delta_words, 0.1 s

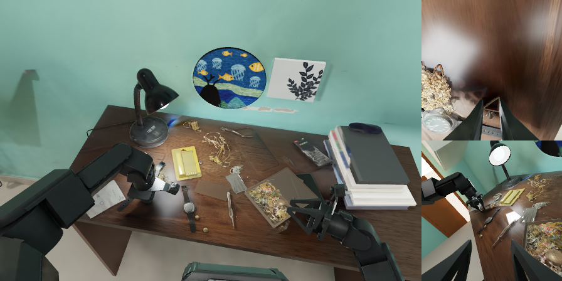R 240 679 353, -88 9 47, 44 53 73, 46. L -174 799 439, -1 100 0, -19 0 -98, 19. Camera 811, 2 76 65, 100 -3 0

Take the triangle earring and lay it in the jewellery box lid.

R right 0 tipaway 0 close 1 L right 2 up 20 near 1 cw 1 tipright 3 close 5
